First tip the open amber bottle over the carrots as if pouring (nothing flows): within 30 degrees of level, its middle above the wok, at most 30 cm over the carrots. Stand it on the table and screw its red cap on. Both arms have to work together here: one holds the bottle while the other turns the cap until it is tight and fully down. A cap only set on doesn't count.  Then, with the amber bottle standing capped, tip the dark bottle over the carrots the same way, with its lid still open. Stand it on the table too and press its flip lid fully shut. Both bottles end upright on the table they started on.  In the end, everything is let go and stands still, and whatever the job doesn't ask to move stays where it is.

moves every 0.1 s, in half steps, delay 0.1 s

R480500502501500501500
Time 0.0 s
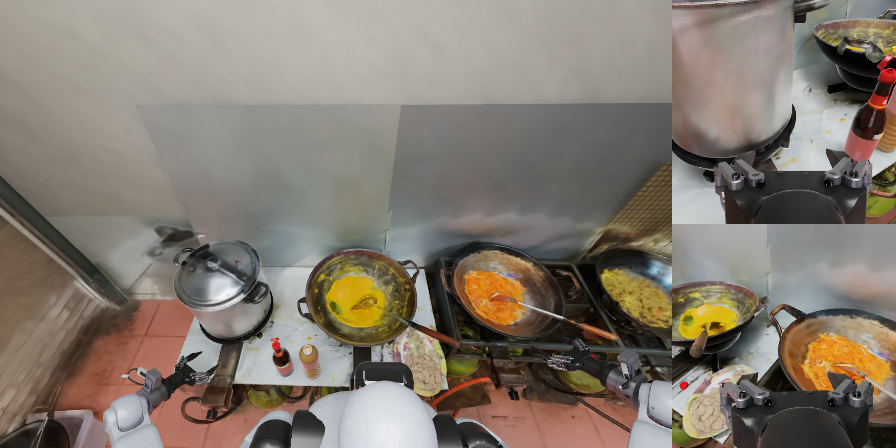C547 R658740343464556574589498545090e634717216 L378782348542558570586500449090e403739226

R460502502504498502500
R438502501506496503500e481488471
R429502504506496503500e480482467
R424508501503494503500
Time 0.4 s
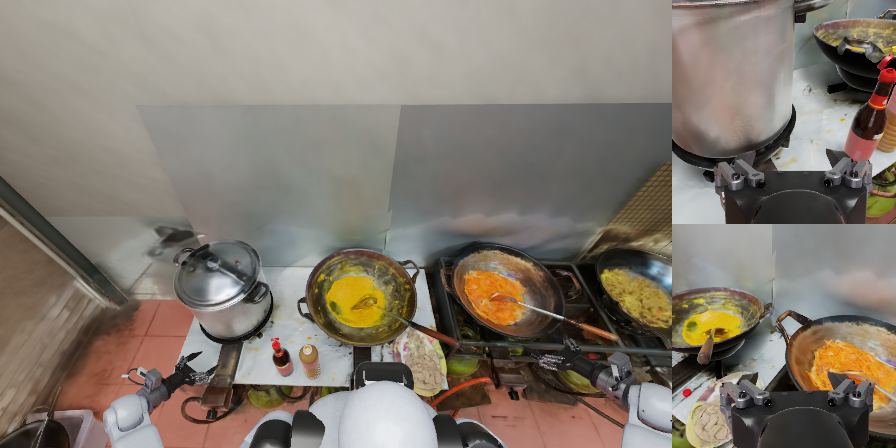C547 R648740344462553576589498546090e631717212 L378782348542558570586500449090e403739226

R422506502506494503500
R424504504506494503500
R423504507506494503500e482496478
R423504507506494506500e485492481
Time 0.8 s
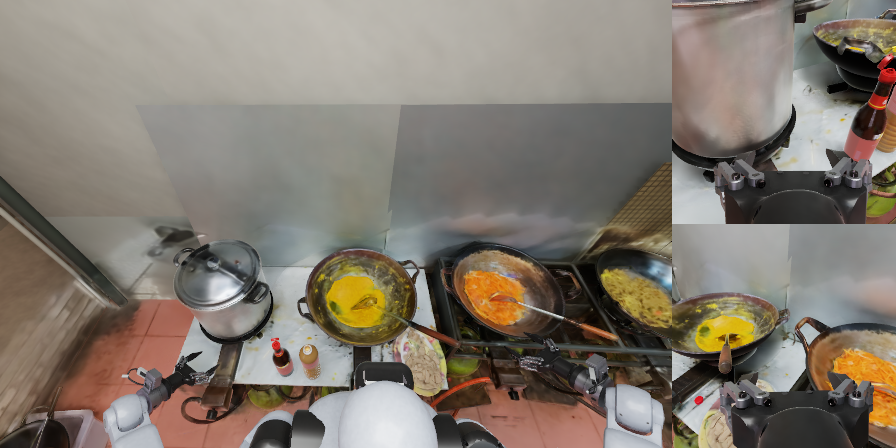C547 R634740345458549577587497549090e627718208 L378782348542558570586500449090e403739226

R424510501504492504500
R426508504504492504500
R423504507504492504500
R423506507504492504500
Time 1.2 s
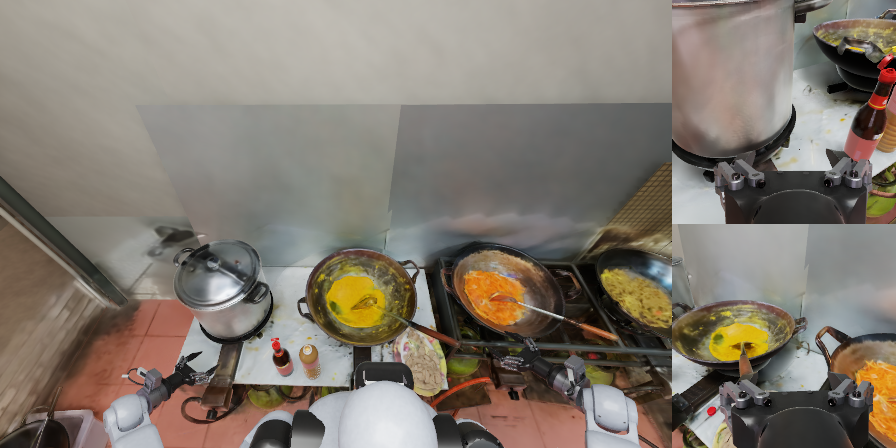C547 R622742346454546576585498552090e624718206 L378782348542558570586500449090e403739226

R423506507504492504500
R425506508504490504500
R423506507504490504500e503496500
R426508507503490506500e504494502
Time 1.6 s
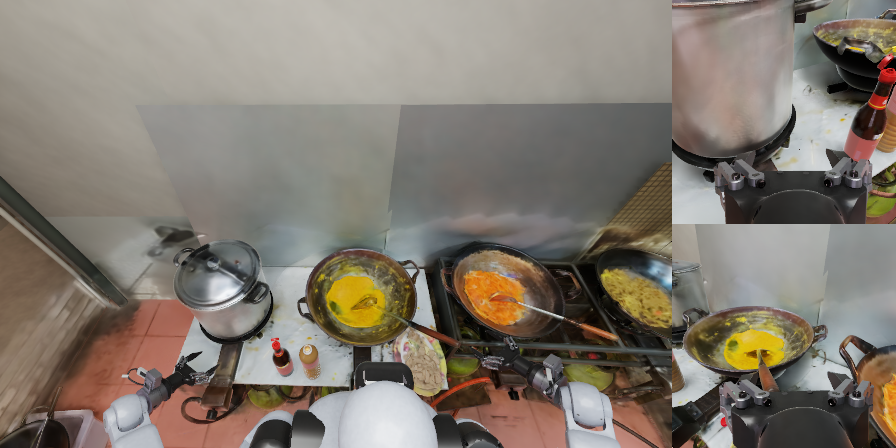C547 R607744347449543575582499557090e623720205 L378782348542558570586500449090e403739226

R424512504500488506500
R425512505501488504500
R423512507501488504500
R425514505500488503500
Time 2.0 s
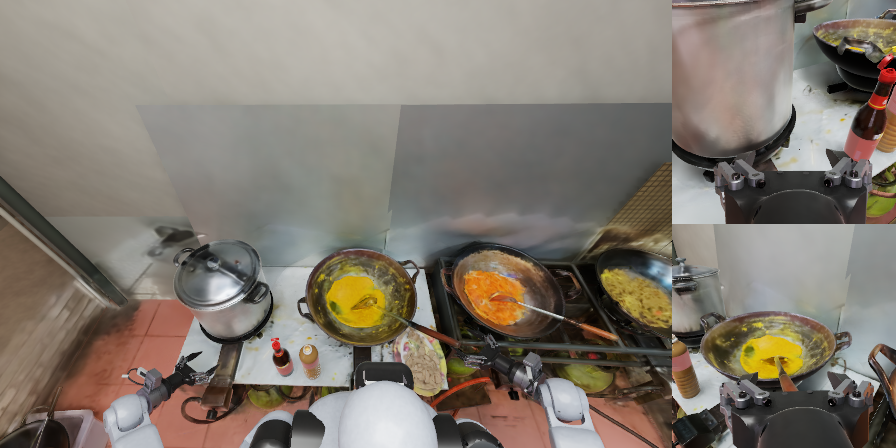C547 R591746349442540571577501563090e625719207 L378782348542558570586500449090e403739226

R426514504500486503500
R425516502500486503500
R428518502498488504500
R428518500498486504500
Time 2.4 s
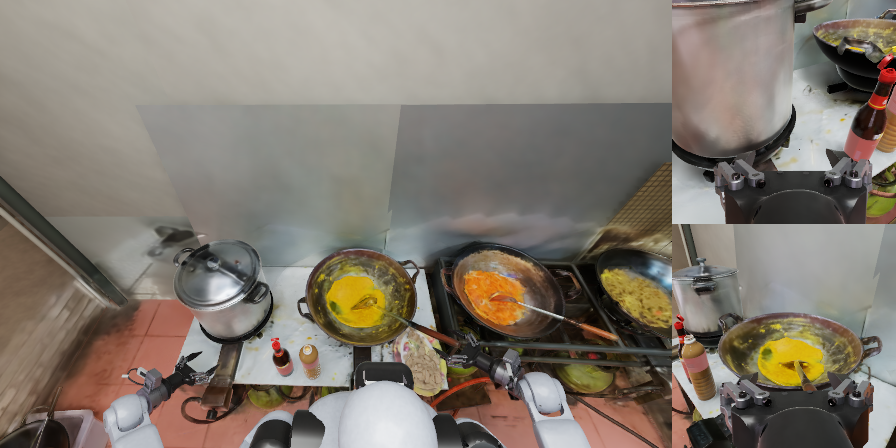C547 R577750349435539565572503569090e629719211 L378782348542558570586500449090e403739226

R428518500497486503500
R428522497496488501500
R428522494496488501500
R428524491496486501500
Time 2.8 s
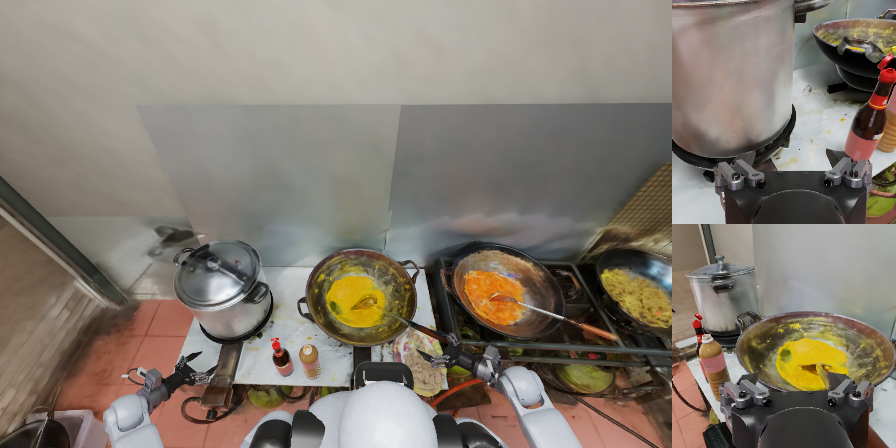C547 R564755349430540559566506575090e634718218 L378782348542558570586500449090e403739226

R430524490497486500500
R431524488497488500500
R431524486496490501500
R431526483494490500500
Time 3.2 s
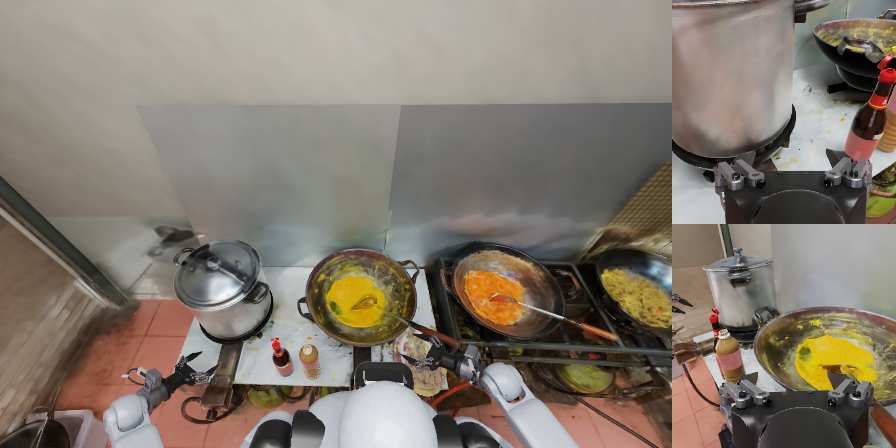C547 R552759348426541553561508579090e640717225 L378782348542558570586500449090e403739226

R431526483496490498500
R433526481496490498500
R433526478496490498500
R433526478494492500500
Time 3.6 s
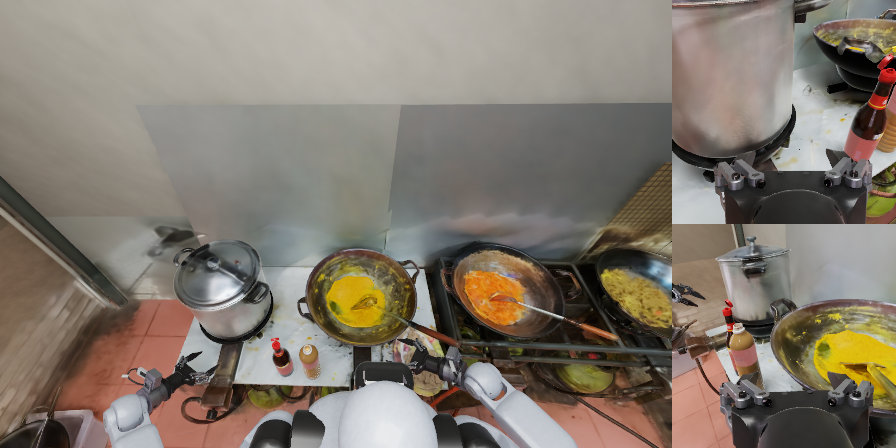C547 R539765345423544547556510582090e645715236 L378782348542558570586500449090e403739226

R433526478494492500500e514516558
R434528480496492498500e499544545
R435528481496492498500
R433526481497494500500
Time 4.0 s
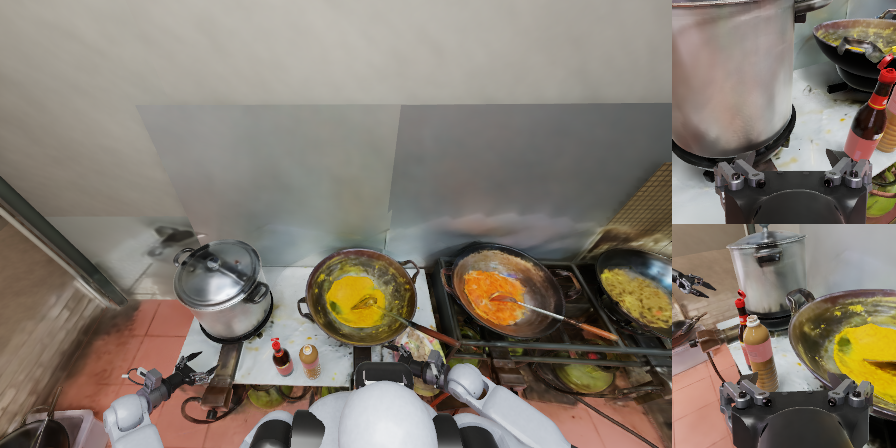C547 R525772341422547541552512585090e646722247 L378782348542558570586500449090e403739226

R433526484497494500500
R433526484
R437528488500496500500
R438534487
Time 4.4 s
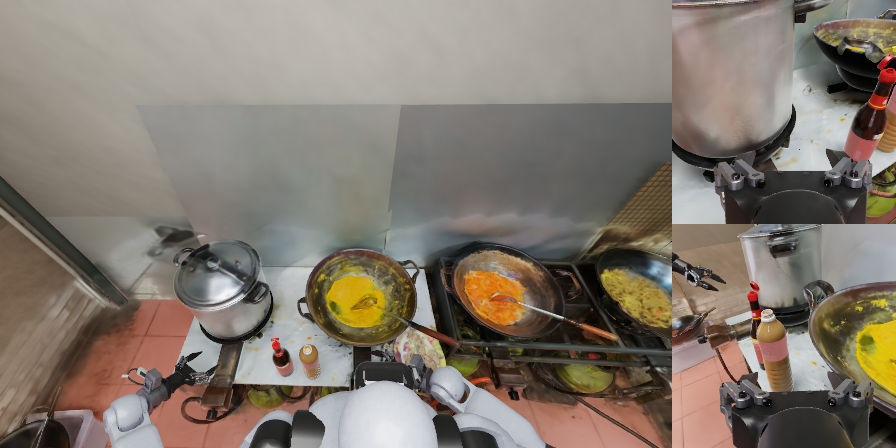C547 R512778338421548538549512586090e639738250 L378782348542558570586500449090e403739226

R438534490500496500500
R438536493e465554527
R439536497e465548530
R441540498503498500500
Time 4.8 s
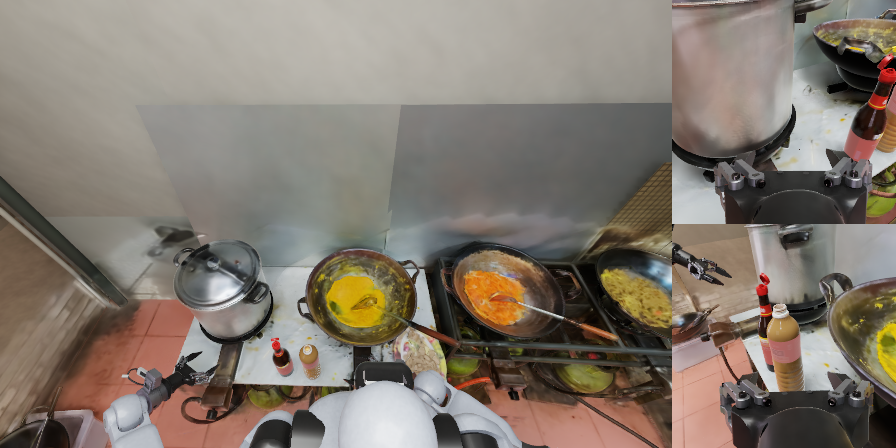C547 R500785337421548537548512587090e631750253 L378782348542558570586500449090e403739226

R441540501504498502500
R442542508506500503500
R442542511507500504500
R466528508
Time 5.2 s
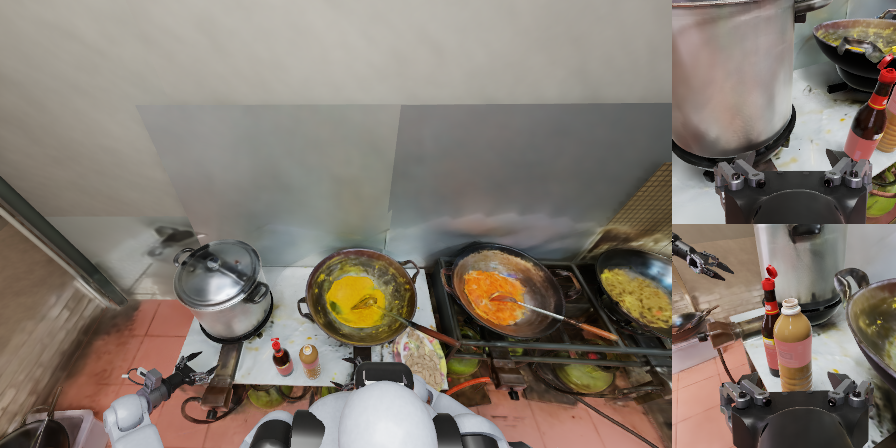C547 R488792338419544539547508588090e623758256 L378782348542558570586500449090e403739226

R473526512506502503500
R471524519510502504500
R469530513507502504500
R483518511
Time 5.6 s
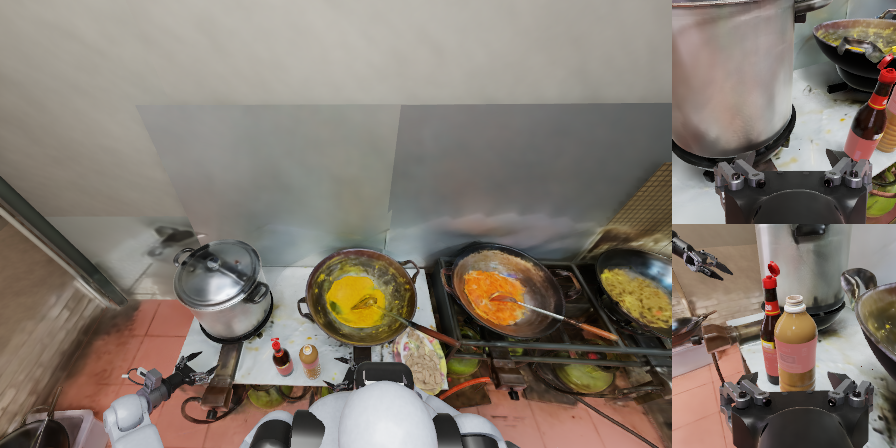C547 R483797341419540542548505588090e618763257 L378782348542558570586500449090e403739226

R487514510504500502500
R487512515507500502500
R488516514504502502500
R488512511503502503500
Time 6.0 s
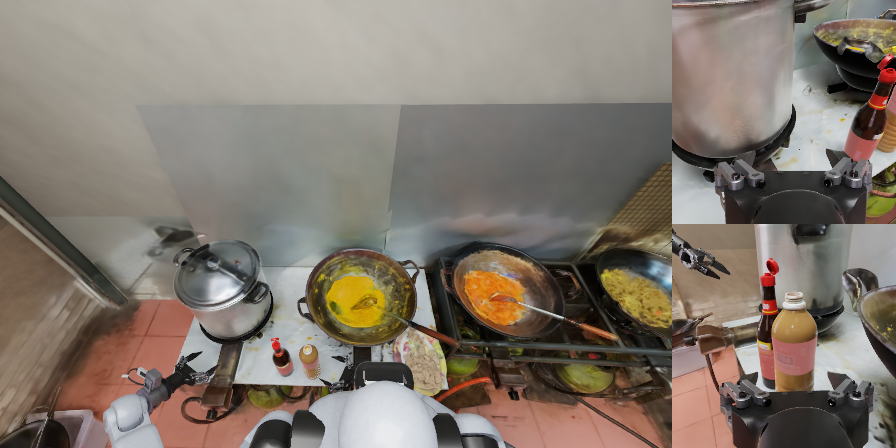C547 R480799343418537544549503587090e615765258 L378782348542558570586500449090e403739226

R490508510
R491508508503500500500
R493506510504500502500
R493508507
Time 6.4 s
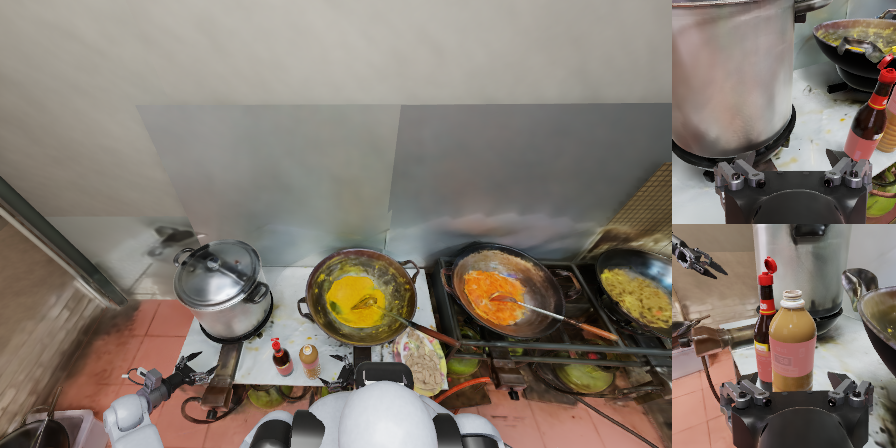C547 R479800345418535545549502587090e614766259 L378782348542558570586500449090e403739226

R493510507503502500500
R496504504
hold
hold
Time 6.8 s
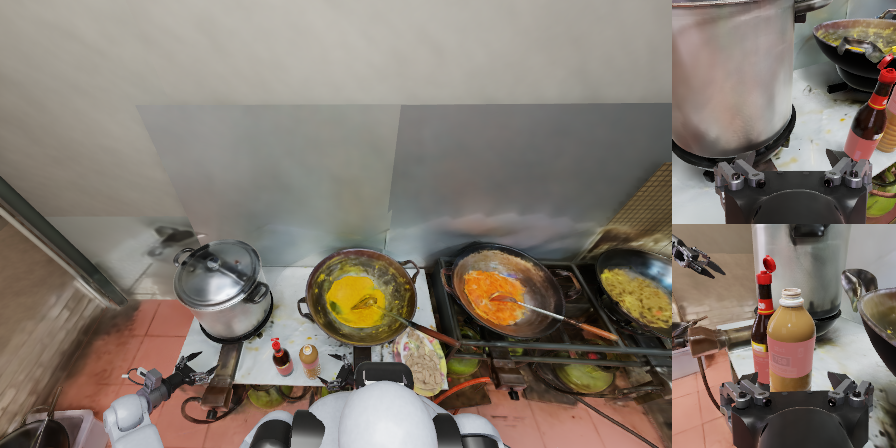C547 R478801346418535546550500587090e612767259 L378782348542558570586500449090e403739226

hold
R476512512
R455524526
R445528533
R450530531
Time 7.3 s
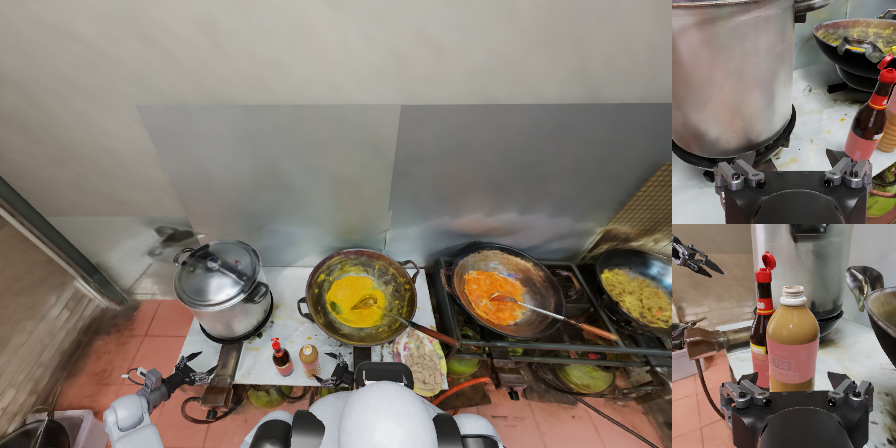C547 R472804349418534546550501587090e607770262 L378782348542558570586500449090e403739226

R455526526
R463522522
R470518520
R473514518
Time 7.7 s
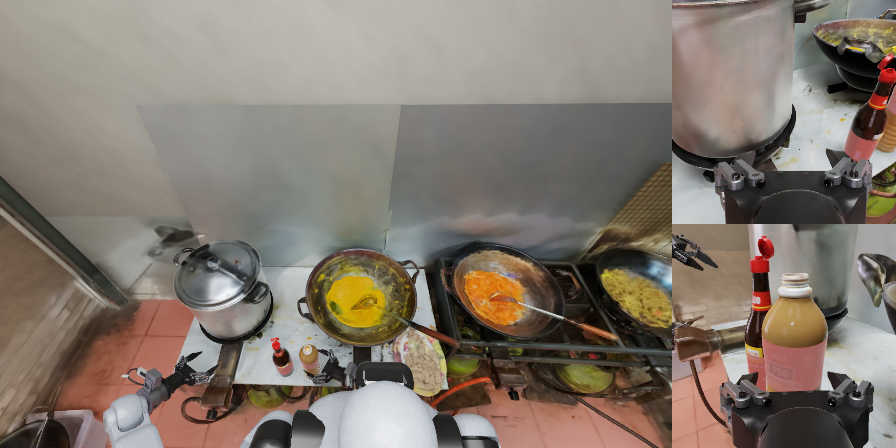C547 R463809354418535546550501587090e598774267 L378782348542558570586500449090e403739226

R484508512500500500460
R493502504500500500460
R499500501500500500460
R499500501501498501460
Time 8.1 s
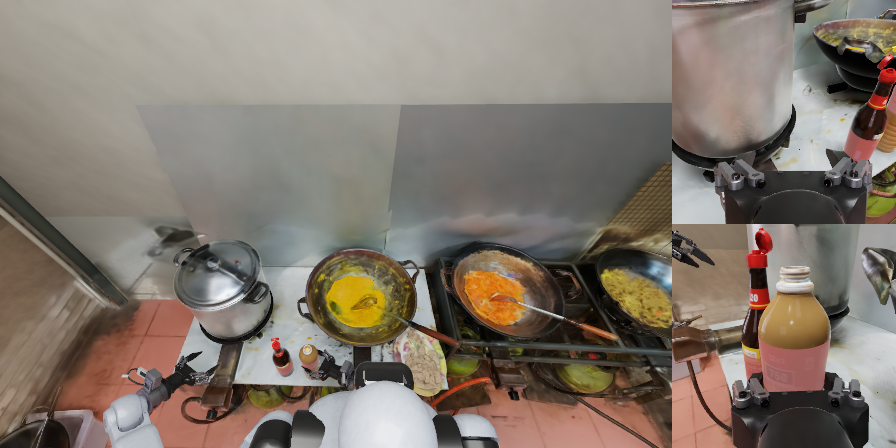C547 R461810355419535546550501587070e595775268 L378782348542558570586500449090e403739226

R499500501501498501460
R500500500500500500460e494502494
R504472496e502500490
R507444490
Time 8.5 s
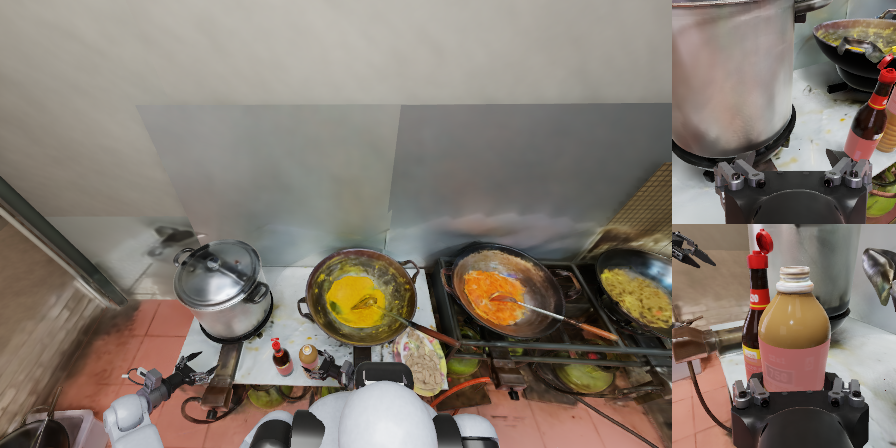C547 R461810355419536546549501587070e596775268 L378782348542558570586500449090e403739226

R510402485501496504490
R516380479503494506490
R523370478504494507490
R525370477504492510490
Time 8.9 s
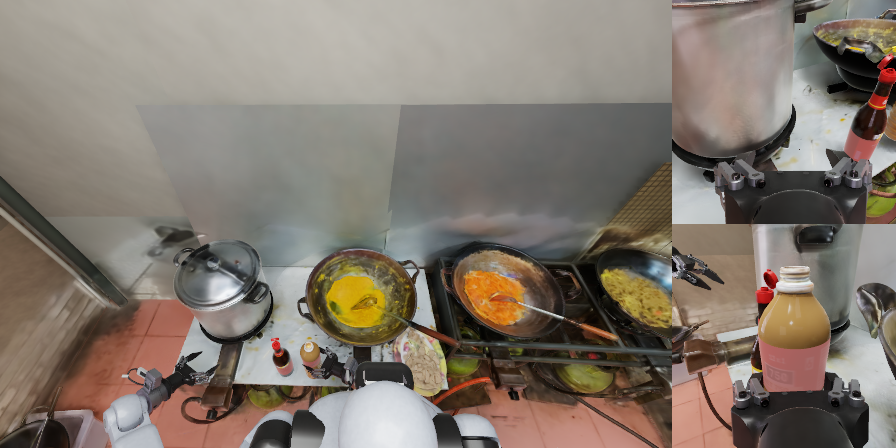C547 R464793352417535544548501588069e600773267 L378782348542558570586500449090e403739226

R516420485503494506490
R506466497e499500490
R500492500e493504490
R497492500
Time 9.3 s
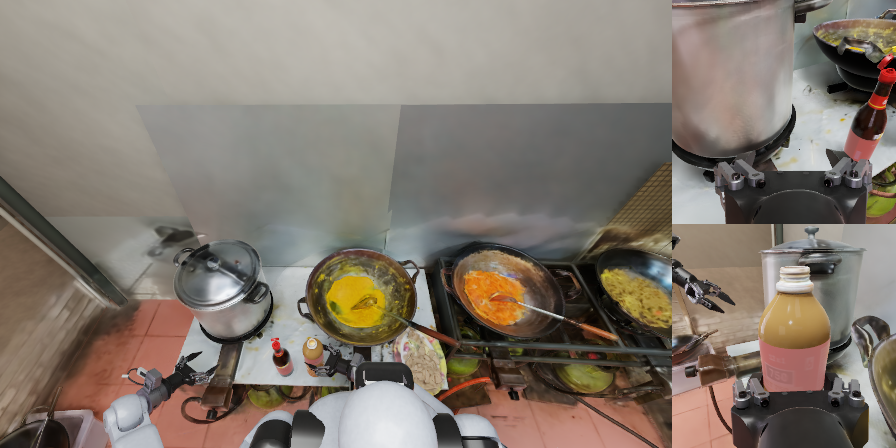C547 R467781349415533542545502589069e603772266 L378782348542558570586500449090e403739226

R497494500
R497492500
R497494500
R500496500
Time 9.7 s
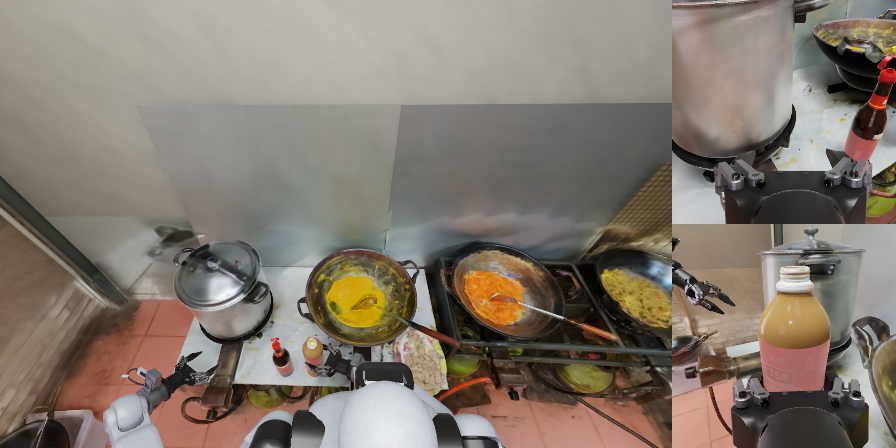C547 R467781349415532542545502589069e603772266 L378782348542558570586500449090e403739226

hold
hold
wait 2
R509472495500500503490 L518474496499502501500
R517446492501500504490 L538446491497504503500
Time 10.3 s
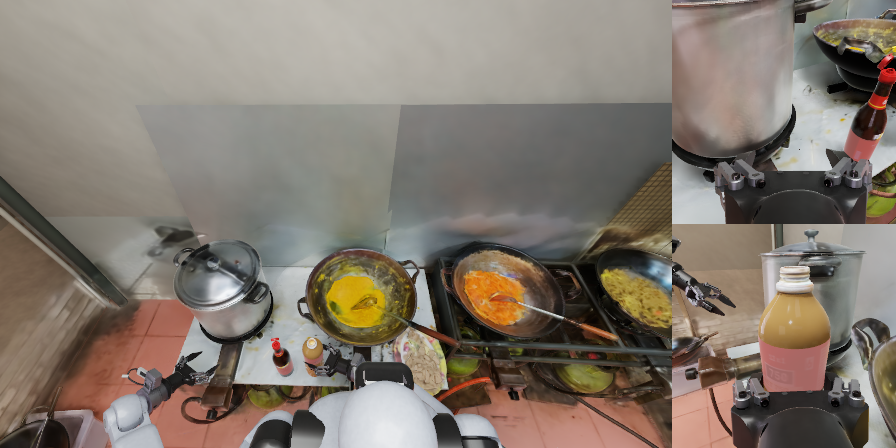C547 R467779349415532542545502589069e604772266 L379781348542558569586499449090e403738225

R531414492503498509490 L560426493498508504500e492454466
R543396495504498510490 L569422495496510504500e488444464
R547406505504500507490 L561444494494508506500
R541424508504500507490 L547460500498506504500
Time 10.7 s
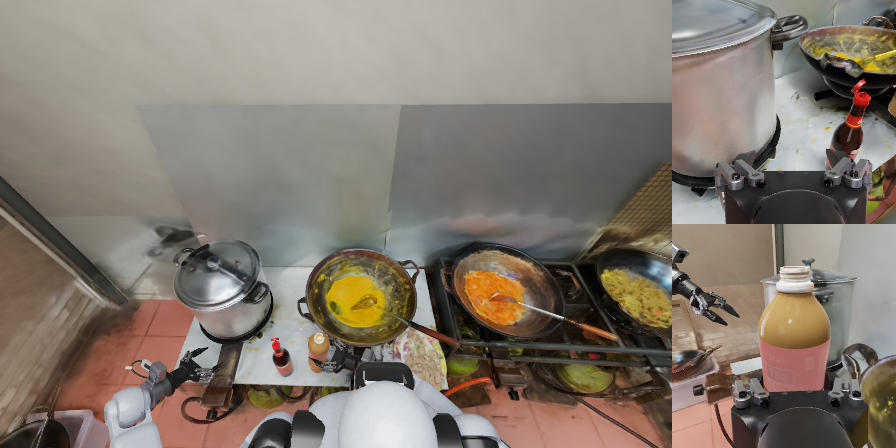C547 R475761348413526541544503590069e608769265 L390767347544561566583500445090e402731220

R539436512503502506490 L540470501499504501500e492466486
R528458509e531482515 L525480501e488460487
R531460512501502504490e536476518 L533482499496504501500
R541458519503502503490 L542476501496504501500
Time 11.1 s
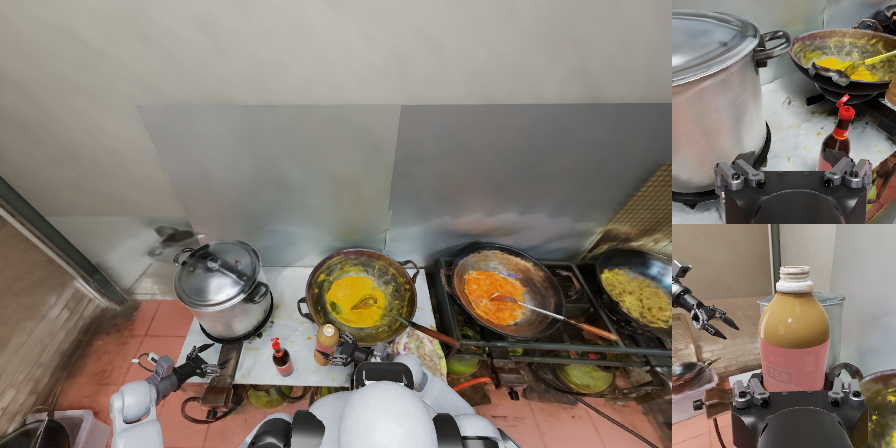C547 R481751350412522542544505590069e613766266 L397763347545562564582499443090e400726218

R538458522504504504490 L541474505
R540464525503504503490 L547476505497504503500e489466494
R547466527501506501490e544468511 L558474509496504504500e483458494
R557466537501510501490e552460511 L571476507494506503500
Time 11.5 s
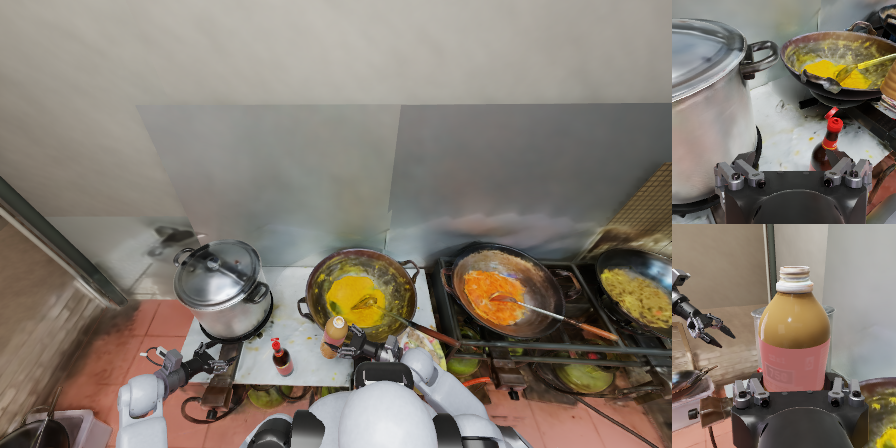C547 R488744354413519545546504588069e618763267 L404758349545564562581499442090e399723217

R556468535504508502490 L572478509496506501500
R558474538503510500490 L570482510496506501500
R560480540500512500490 L573482513497506503500e477464511
R560484540499514499490e540460498 L573486513497506503500e473454512
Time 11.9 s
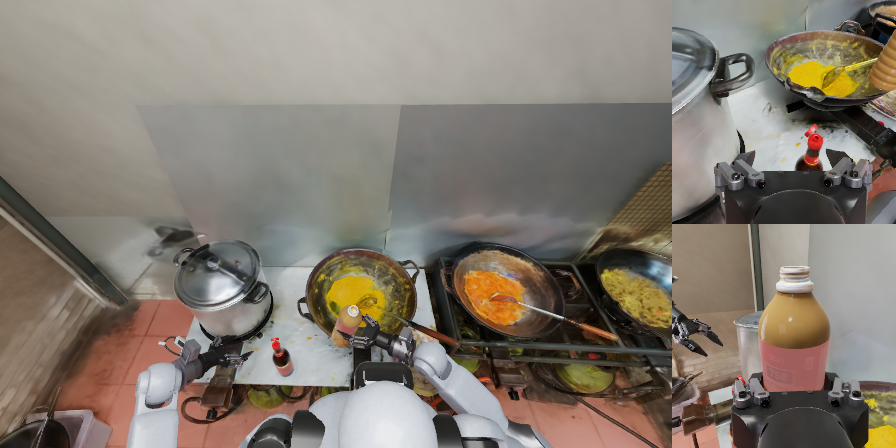C547 R501737362416518551553504585069e627755267 L420753351546566559580498440090e396718219

R561488541499514499490e545452501 L573496508493506504500
R561490541499514499490 L573498508493504501460
R562492545499516499490 L576498508496506501460e468438525
R564498544497516497490e531462492 L573504505494506503460e465418527
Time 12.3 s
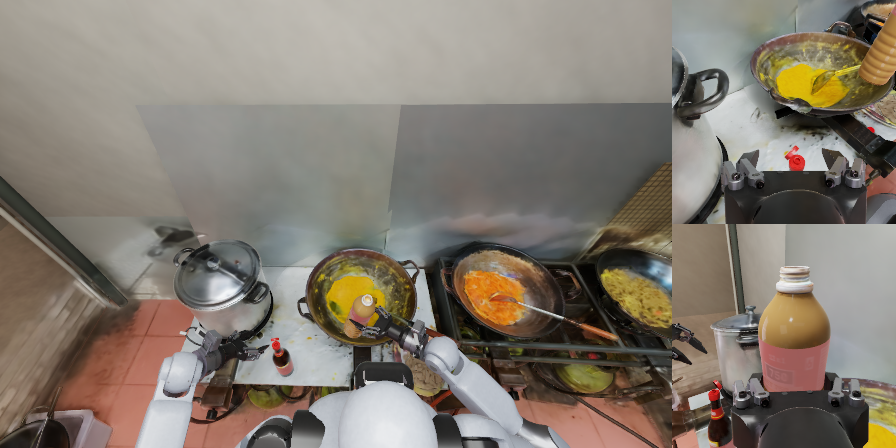C547 R513735370422519559561504579069e634748266 L434752354547569555578497438061e390710223

R565500543496516498490e536454494 L574510502491506503479
R565500543496518498490 L574512499491506503491
R567502544496518498490 L574512499494504503500e472440546
R565502543496518498490e524464491 L574514496494504503500
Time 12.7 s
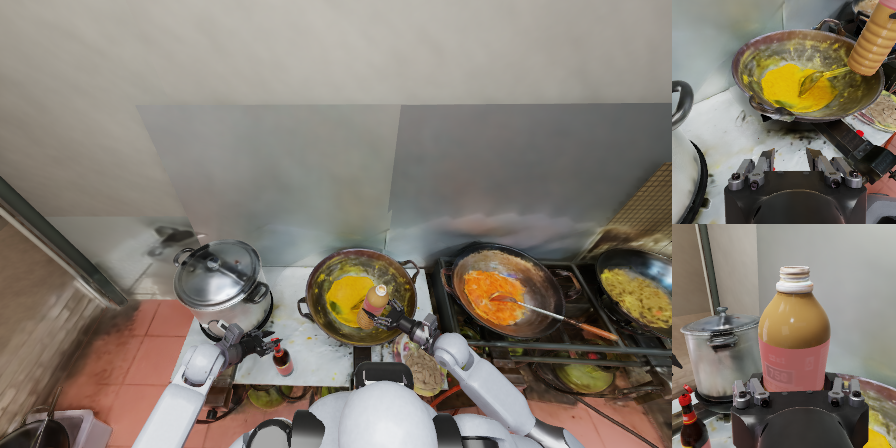C547 R524734377428520566569506573069e638743264 L446753355547572552577495436041e385698230

R568504543494520500490e526458492 L574518493494506503500
R567504538494518500490 L572518492494506503500
R567502538496518501490 L572520489493506501500e476470567
R568502540496520501490 L571522488491504503500
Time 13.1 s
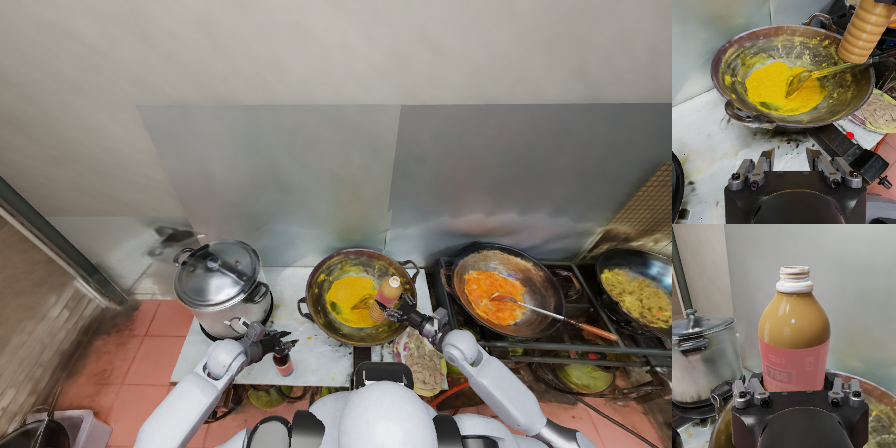C547 R538734385438522575578509562069e642736262 L462757355547574547576494435040e379691243

R570502539494520503490e517468495 L570524489494504503500
R571502537494518503490e520462495 L571526485494506503500
R571502537493518501490 L571528485494504503500
R570502536493520504490 L570530483494504503500
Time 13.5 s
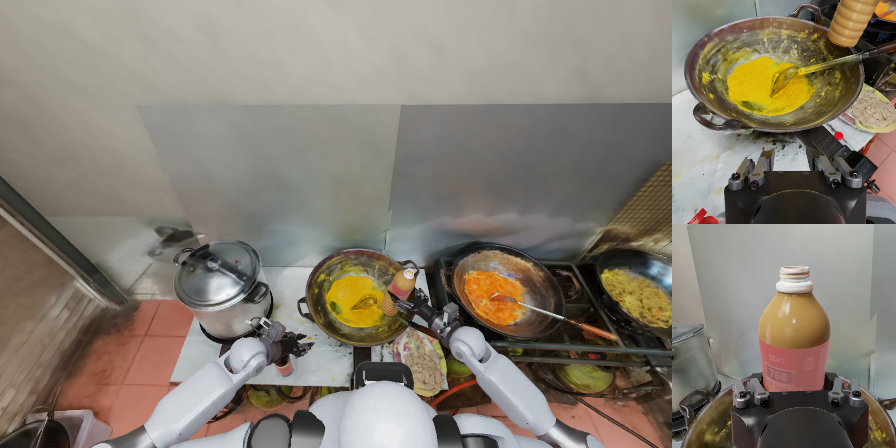C547 R551734392447524581585513551069e644732260 L475762354545577544575493434040e376690259

R571500534494520506490 L568532482494504503500
R573500533493520507490e510478493 L566534482494504506500
R573498533491520508490e513474496 L566534479494504506500
R573496530494520508490 L566536479496502504500
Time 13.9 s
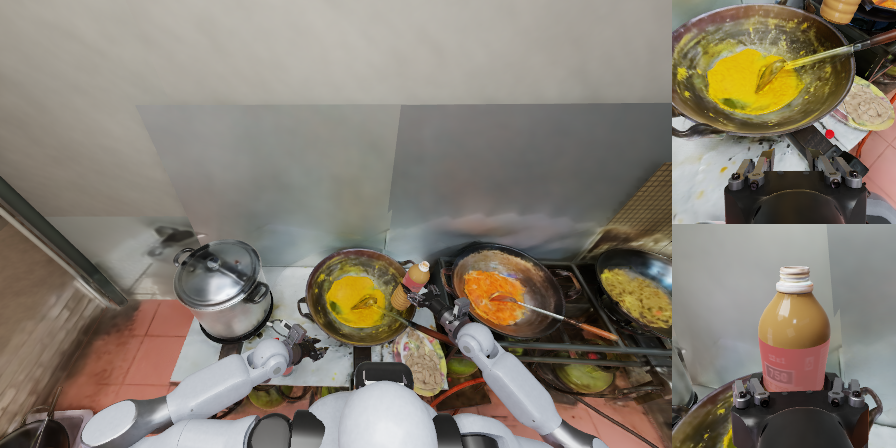C547 R564733398457526587590520538069e645730259 L487768351543580541575494434040e376692280

R574496529494520508490 L564538480494502506500
R574496529493520513490 L564540478494502506500e538486633
R576496527494520514490 L561540480494502506500e550474637
R577498526494520514490e504490493 L550544483496502510500
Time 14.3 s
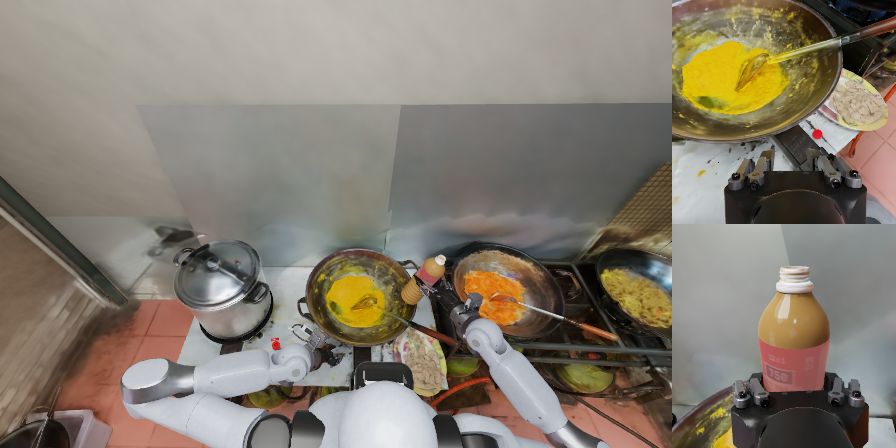C547 R576732403466527590592528527069e645729258 L499775348541582539575494434040e382695301

R576498525493520515490e506486497 L551544487496500510500
R576498525493520515490 L554546484496500510500e586504622
R576498525494520517490 L554546484496500510500e596502616
R577500523497522520490 L551548487497500511500
